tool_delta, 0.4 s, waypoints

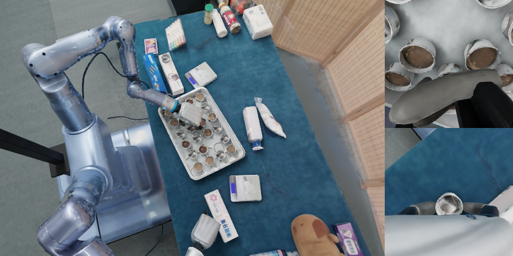R 38 1037 -72, -17 98 6, 36 0 93, 39, tips -11 98 114, -26 132 141, -31 77 83, -45 60 77, -63 68 61. L -12 1032 341, -10 94 -33, 96 0 -30, 47, tips 14 90 123, 28 132 139, 32 74 89, 50 64 80, 65 80 68. Camera 1062, 0 95 31, 100 0 0

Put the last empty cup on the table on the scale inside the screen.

R494520447499500505483 L518477447501503503507t500500500i500500500
